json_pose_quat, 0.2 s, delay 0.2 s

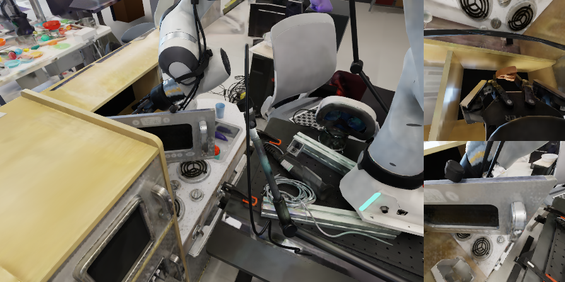R 690 112 292, 76 28 -58, -34 94 1, 55. Camera 186 539 769, 34 -64 -69, -88 -47 0
{"arm": {"position": [0.690, 0.112, 0.292], "rotation": [0.450, -0.152, 0.876, 0.082], "gripper": 0.055}}

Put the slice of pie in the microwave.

{"arm": {"position": [0.722, 0.117, 0.263], "rotation": [0.447, -0.153, 0.878, 0.077], "gripper": 0.014}}
